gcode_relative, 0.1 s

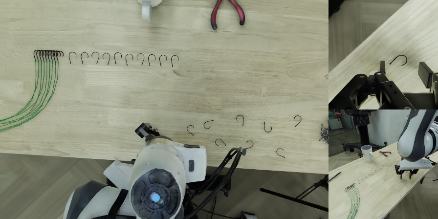R 457 6 22, -3 0 -100, 71 70 -2, 54. Camera 645 -10 751, -15 2 -99, 1 -100 -2

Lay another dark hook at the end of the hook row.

G91 G1 X0.2 Y0.0 Z-2.2 A0.1 B0.1 C2.6 S54.1
